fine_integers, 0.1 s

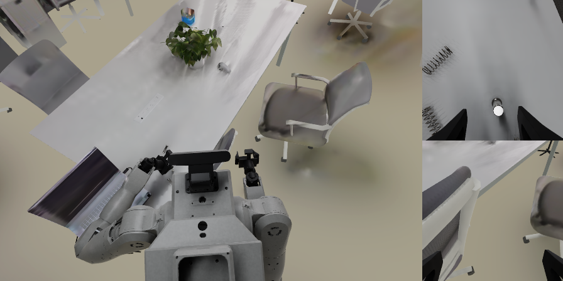R 443 -247 160, 94 0 -35, 1 -100 2, 90. L 425 216 95, 33 -42 -85, -79 -61 -1, 46. Camera -122 -24 1362, 48 -2 -88, -7 -100 -2
44297,-24704,15966,25683,264,17889,8966,42476,21566,9480,25170,-12437,7287,4627

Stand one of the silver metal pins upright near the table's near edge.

44197,-24605,15745,25689,269,17893,8941,42280,21366,8583,25113,-12379,7287,4698
